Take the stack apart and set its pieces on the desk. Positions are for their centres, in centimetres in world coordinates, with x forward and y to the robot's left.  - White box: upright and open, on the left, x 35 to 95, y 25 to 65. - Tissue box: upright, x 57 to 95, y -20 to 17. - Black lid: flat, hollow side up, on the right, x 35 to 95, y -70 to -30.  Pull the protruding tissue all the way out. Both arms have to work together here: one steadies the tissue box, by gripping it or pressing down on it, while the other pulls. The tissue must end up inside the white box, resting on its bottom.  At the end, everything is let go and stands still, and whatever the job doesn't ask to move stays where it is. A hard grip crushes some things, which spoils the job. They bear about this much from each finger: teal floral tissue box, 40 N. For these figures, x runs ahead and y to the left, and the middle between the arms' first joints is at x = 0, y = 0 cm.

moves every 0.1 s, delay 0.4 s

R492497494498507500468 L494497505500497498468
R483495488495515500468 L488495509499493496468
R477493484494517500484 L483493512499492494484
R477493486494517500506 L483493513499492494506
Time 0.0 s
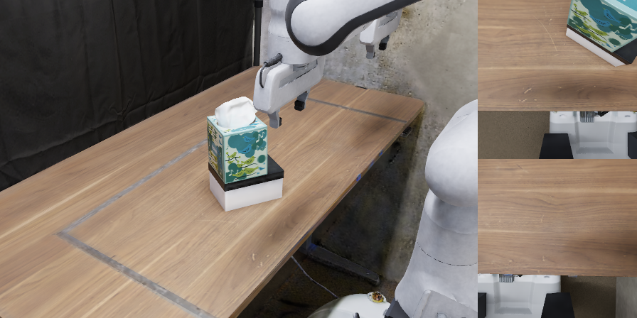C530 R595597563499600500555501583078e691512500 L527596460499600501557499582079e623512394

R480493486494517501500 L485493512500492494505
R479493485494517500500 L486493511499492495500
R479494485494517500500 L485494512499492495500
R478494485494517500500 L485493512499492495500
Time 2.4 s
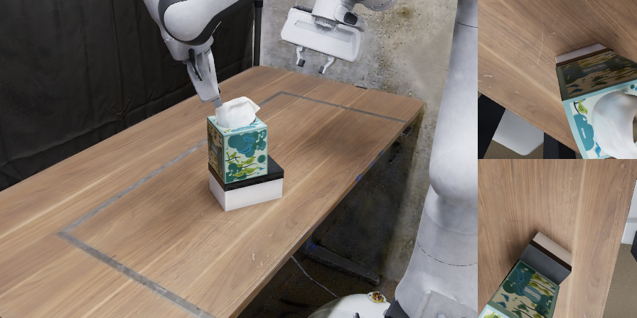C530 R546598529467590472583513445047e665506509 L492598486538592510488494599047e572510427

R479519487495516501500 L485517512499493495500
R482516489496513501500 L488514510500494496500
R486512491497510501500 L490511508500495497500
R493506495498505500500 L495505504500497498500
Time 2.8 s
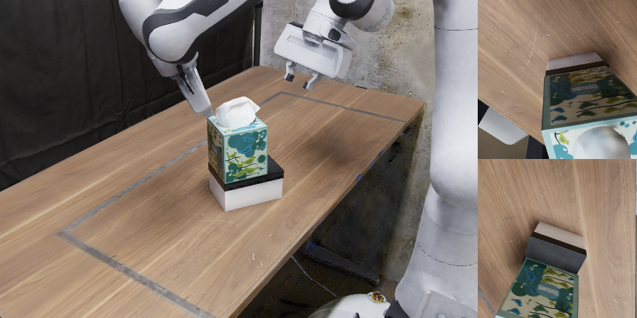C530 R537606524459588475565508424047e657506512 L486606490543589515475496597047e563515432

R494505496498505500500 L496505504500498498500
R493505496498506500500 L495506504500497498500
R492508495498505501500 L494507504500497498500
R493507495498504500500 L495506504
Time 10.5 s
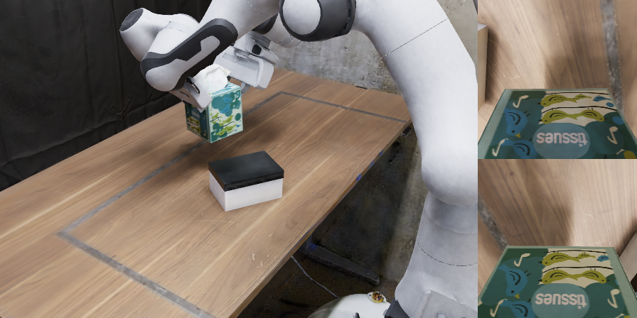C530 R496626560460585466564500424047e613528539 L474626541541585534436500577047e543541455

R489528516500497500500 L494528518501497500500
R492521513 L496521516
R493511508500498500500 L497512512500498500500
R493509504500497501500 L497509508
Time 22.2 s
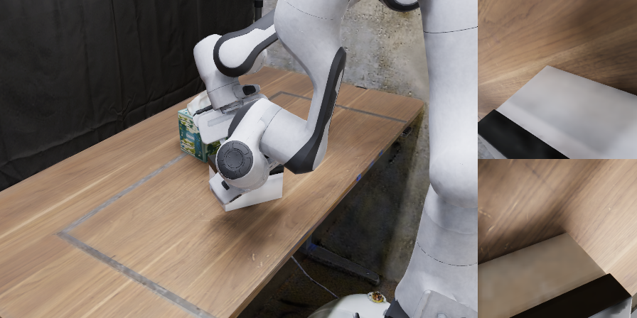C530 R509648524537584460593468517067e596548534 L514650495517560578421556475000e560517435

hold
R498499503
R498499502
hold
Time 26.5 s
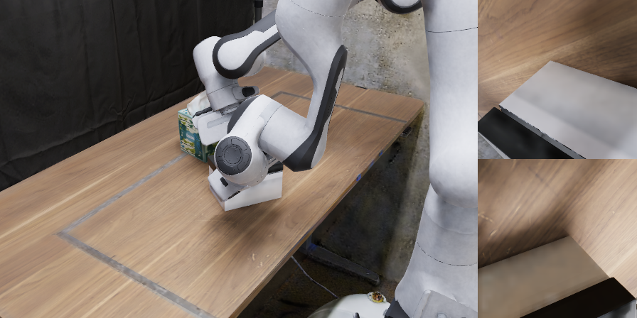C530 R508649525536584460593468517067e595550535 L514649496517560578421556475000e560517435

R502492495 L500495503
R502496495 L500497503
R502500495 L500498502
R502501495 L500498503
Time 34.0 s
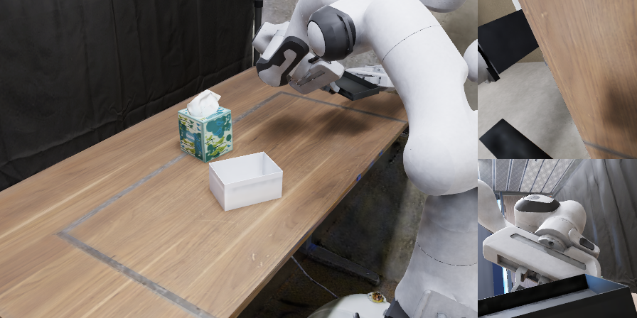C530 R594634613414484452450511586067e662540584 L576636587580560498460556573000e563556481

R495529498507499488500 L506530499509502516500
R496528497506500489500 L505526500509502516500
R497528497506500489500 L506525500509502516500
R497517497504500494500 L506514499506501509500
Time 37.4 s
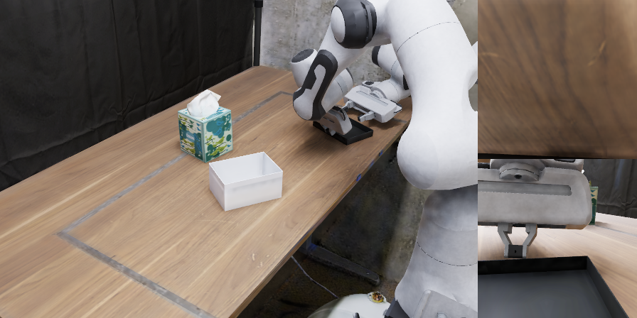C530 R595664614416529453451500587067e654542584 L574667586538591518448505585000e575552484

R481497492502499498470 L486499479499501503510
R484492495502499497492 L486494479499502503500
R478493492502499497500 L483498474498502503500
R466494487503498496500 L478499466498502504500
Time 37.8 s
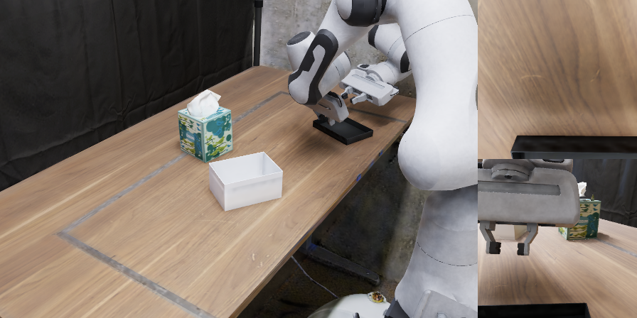C530 R588650611419532451448499585019e653532576 L568655578535592517449504586035e575540477

R476496491502499497500 L484498476499502503500
R481495494502499497500 L487497477499501503500
R480495493502499498500 L484499473498501504500
R468492488503497496500 L477498465498502505500
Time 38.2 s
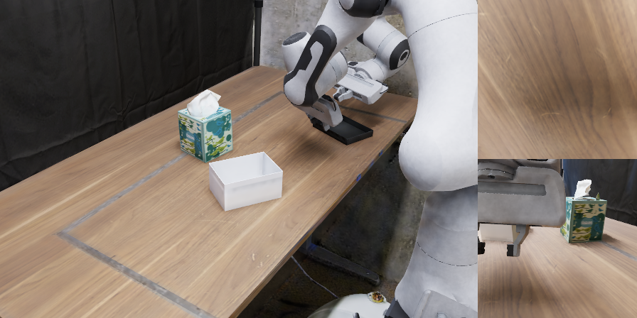C530 R575647606422537450445499584000e648529572 L560654567532594514450503587040e574535472

R475494492503498496500 L484497476499502503500
R479495495502499497500 L486499478499501503500
R478495494502499498500 L484500474498501504500
R468494489503498497500 L478498466498502505500
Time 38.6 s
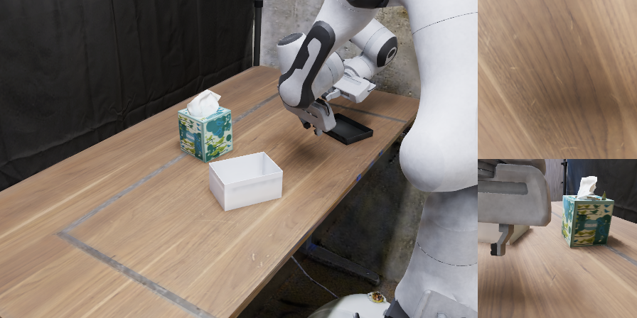C530 R567645602424541449443499582000e645528569 L555653559528595513451503587040e574531468

R475495492503499497500 L485496476499502503500
R479495494502499497500 L487498478499501503500
R478494495502498497500 L484500474498502503500
R468493490503497496500 L478498466498502504500
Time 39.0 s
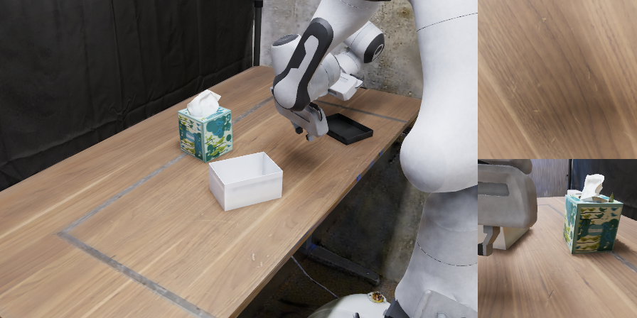C530 R554642597428546447440498580000e640526565 L547652548523597510453502588040e574527463

R475496491502498497500 L484497475499501503500
R480497494502499497500 L487498477499501503500
R478496496502499497500 L485499474498502504500
R466493491503497496500 L478498466498502504500
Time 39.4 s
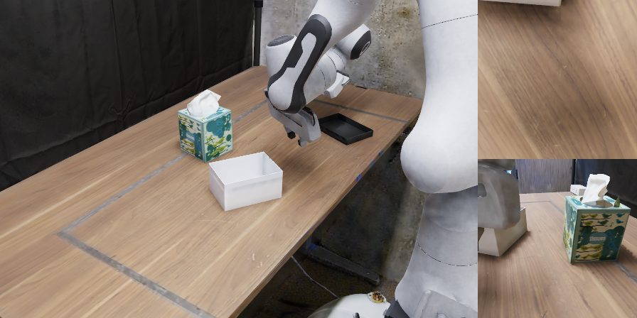C530 R543639592432550447437498578000e636526562 L540651538519598508455501589040e574523459

R474496491503498497500 L485497476499501503500
R479497495502499498500 L487498477499501503500
R478495496502498498500 L485499474498502504500
R467492491503497496500 L479497466498502504500
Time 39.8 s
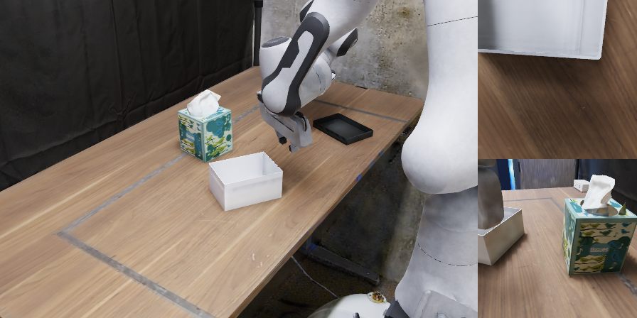C530 R535637589435554446436499576000e632526560 L535651530515599506456501590040e574521455

R474495492503499496500 L485497476499501503500
R478497494502499497500 L487498478499501503500
R477496496502498498500 L485499474498502503500
R468493492503497497500 L480498467498502504500
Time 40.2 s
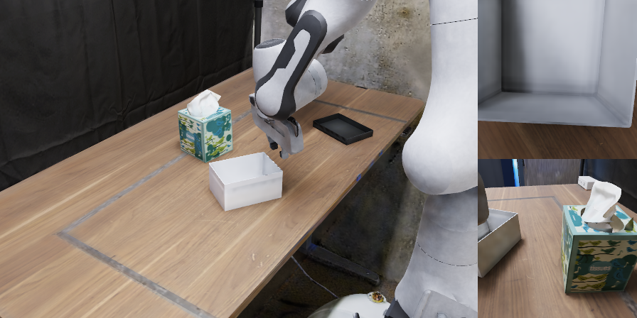C530 R524634584439557446433499574000e628527559 L528650520510599505457500590040e573518451

R475495492503498497500 L486497475499502503500
R483498496502499497500 L491499482499501502500
R486498501 L492500483498501502500
R484497499501499498500 L489499482
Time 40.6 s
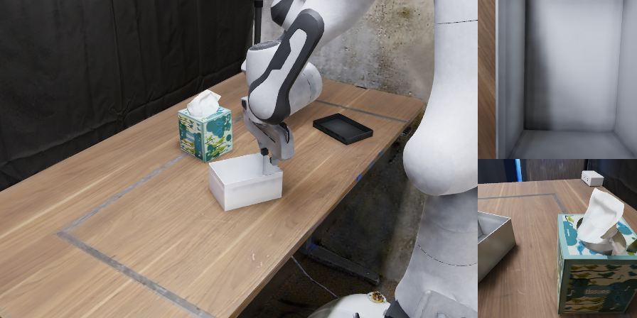C530 R513631580443561446431499572000e623530557 L521649510506600503459500591040e573517447

R486497497 L492498484499501502500
R490499499502499498500 L495499488
R493500502 L496500489
R493500501 L496500491
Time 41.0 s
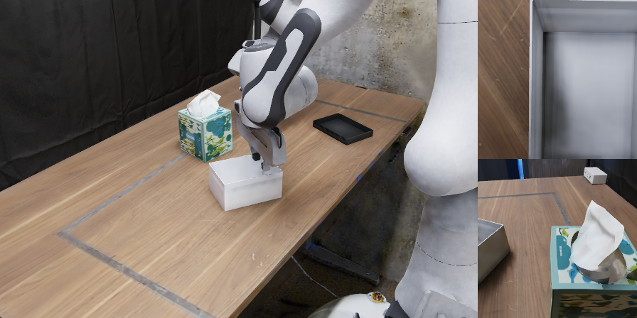C530 R505629577446564446429500571000e619532556 L516648503503600501460500592040e573515444

R493499500 L496499491499501501500
R493499501502500499500 L496499491
R493500501 L497500491
R495500502 L498500493
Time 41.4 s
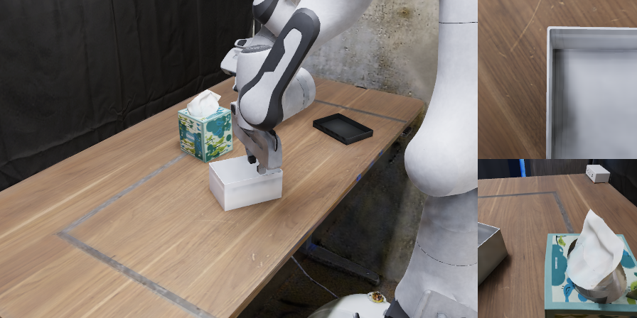C530 R501629575448566446428500570000e617533555 L514648499502600501460500592040e573515443

R498501503 L500500495
R500501504 L500500496
R500501503 L501500497
R500501503 L501501497
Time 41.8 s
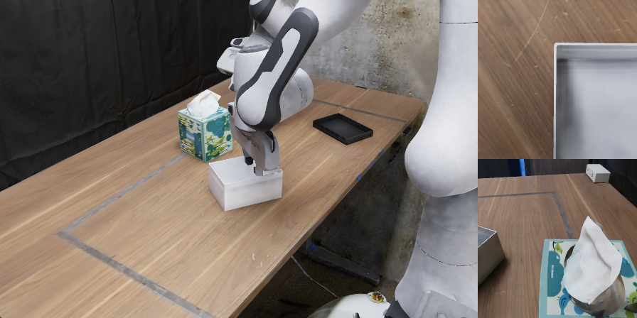C530 R498628573448567446428500569000e616534554 L512647497501600500461500592040e572514442

R500501503 L501500497
L501500497
L500500497
hold
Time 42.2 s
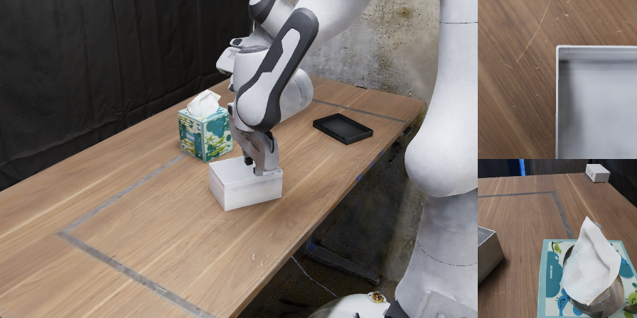C530 R498628574448567447428500569000e616534554 L512647497501600500461500592040e572514442

hold
hold
hold
L502510502500501501500
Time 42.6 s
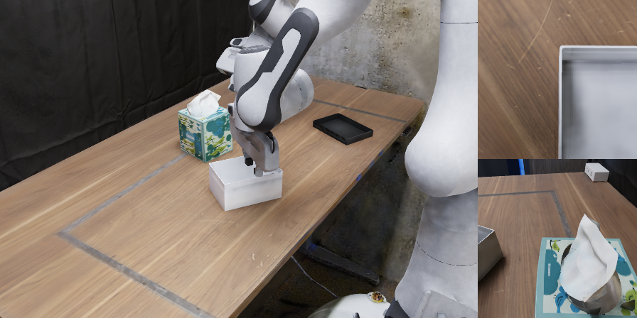C530 R498628574448567447428500570000e615534554 L512647496501600500461500592040e572514442

L504520503
L503524503
L501519503
L498513502
L499514501
L500510501500500500495
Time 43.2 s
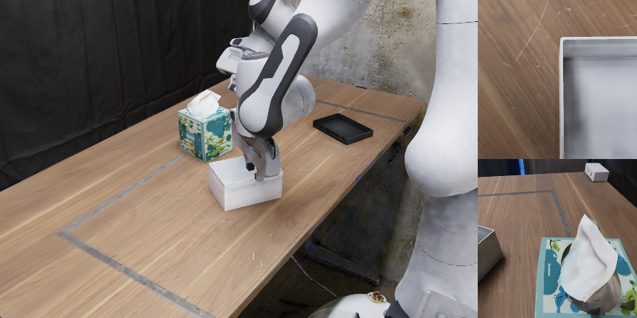C530 R498628574448567447428500570000e615534554 L513652496500600500462500593040e571516444

L500503502501500500495
L500498502501500499491
L500500501500500499491
L500501500500500499491
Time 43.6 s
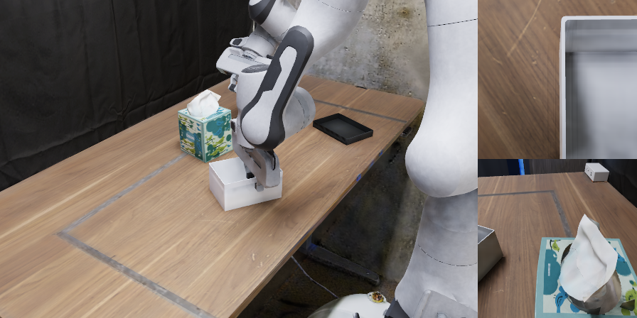C530 R498628574448567447428500570000e615534554 L513659496500600499462500592038e568519449

L500500501500500500492
L500500501500500500491
L500501500500500500495
L500501500500500500495
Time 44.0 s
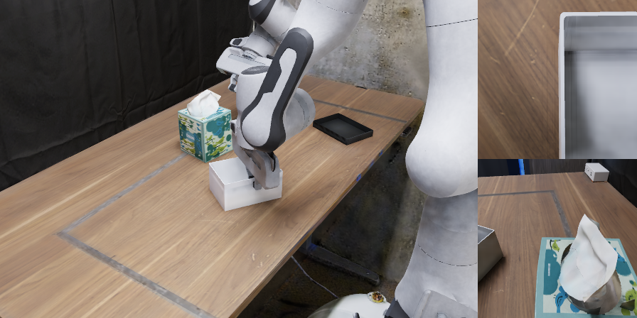C530 R498628574448567447428500570000e615534554 L513659497500600500462500593018e568519449

L500500500500500500495
hold
hold
hold
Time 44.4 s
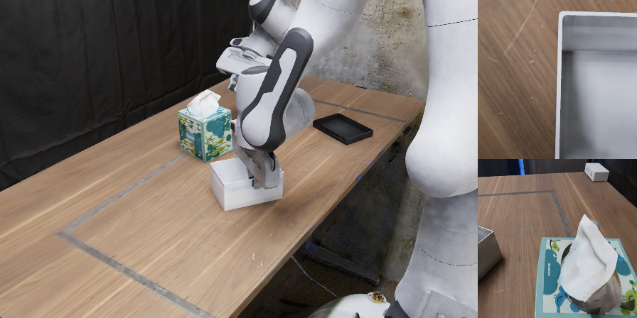C530 R498628574448567447428500570000e615534554 L513659497500600500462500593005e568519449

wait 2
L500492500
L500483500
L500477500
L501478498
L501489498
L501497498
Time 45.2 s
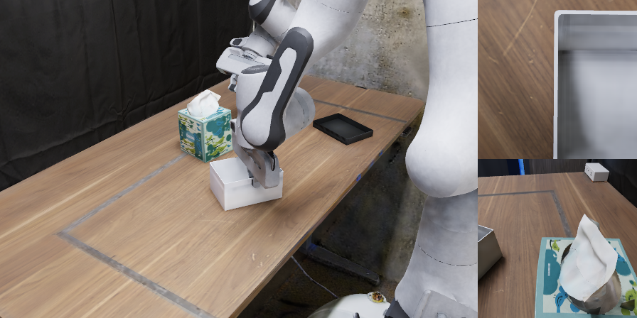C530 R498628574448567447428500570000e615534554 L513657497500600500462500593002e568519448

L500502499
hold
hold
hold
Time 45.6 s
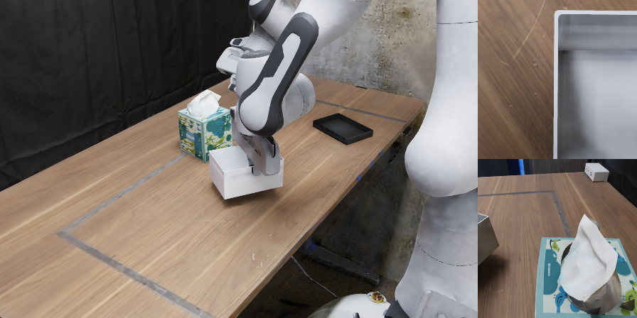C530 R498628574448567447428500570000e615534554 L513650497500600500462500593002e572515444

hold
R496504496 L491500488500493500500
R492508492 L482500476500487500500
R491510491 L480500472500488500500
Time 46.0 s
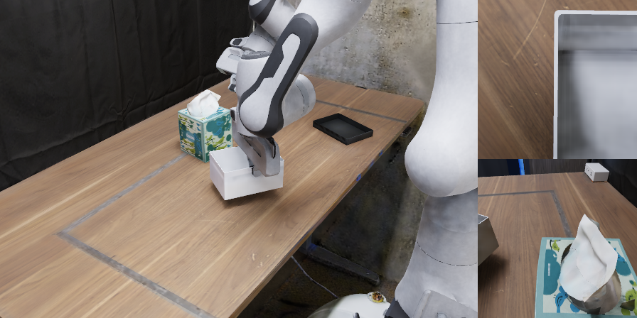C530 R498628574448567447428500570000e615534554 L513651497500600500462500593002e571515444

R491510491 L483499474500488500500
R491509492 L485499476501486500500
R491508492 L484499475501488500500
R491509492 L482500474501488500500
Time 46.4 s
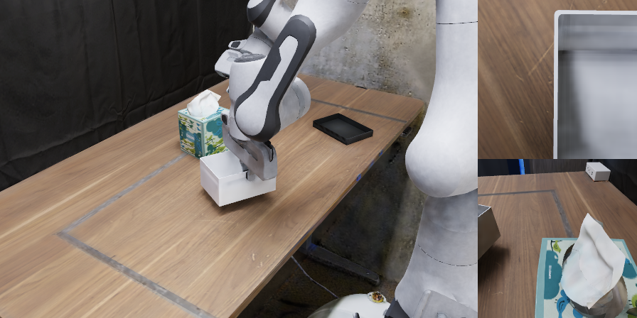C530 R497630572448567447428500569000e614536554 L508651490500600500451500587002e570515443

R492509493 L482500475500487499500
R493509494 L482501476500488499500
R495506497 L485506479500491499500
R498502499 L489510485500493500500
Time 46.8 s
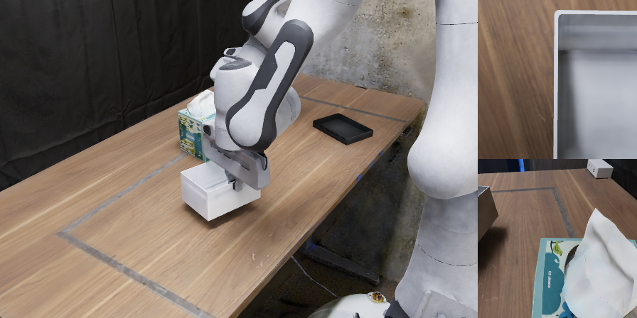C530 R493634569449567447428500569000e611538554 L501651480499600500436500577002e568515440

R499500501 L490511487500494500500
R499502500 L491508490501496500500
R499502500 L493505492501497500500
L495505494501497500500
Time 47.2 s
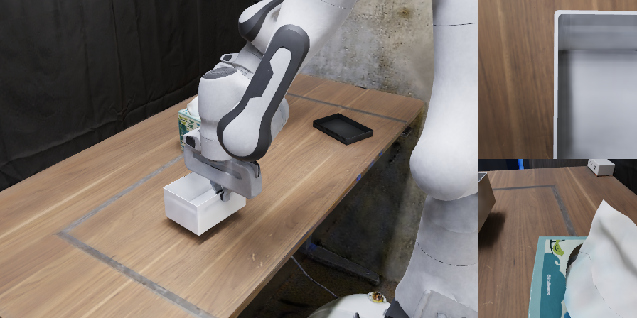C530 R491638566448567447428500570000e609541554 L494652470500600500424500565002e565516439

R499501500 L496505495
L497503498500499500500
R499502499 L499504499
R499503500 L500506500
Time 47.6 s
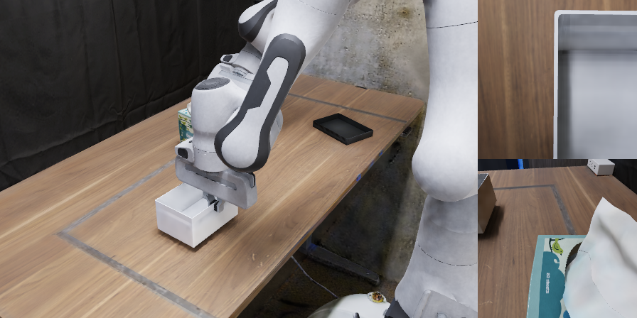C530 R491638567448567447428500570000e609541555 L490655465500600500420500560002e562518440

R500504500 L500508500
R500504501 L499507500
L499503500
hold
